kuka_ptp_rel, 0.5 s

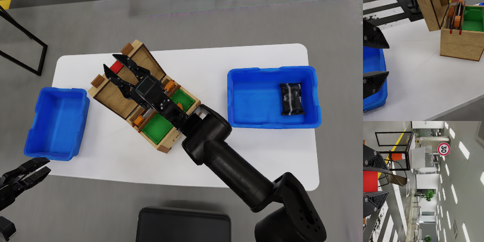R joints -45 -27 57 -92 -45 -4 3, 577 102 364, 61 79 9, 79 -62 0, 32. L joints 87 48 68 -140 -23 -14 -29, 285 355 248, 60 -28 -75, -67 33 -67, 38. Camera 296 -199 855, 23 18 -96, 6 -98 -17

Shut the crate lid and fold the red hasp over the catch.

R: PTP_REL {A1 2.42, A2 -15.15, A3 -1.60, A4 -17.82, A5 -6.82, A6 8.31, A7 -3.81}
R: GRIP(27.9)
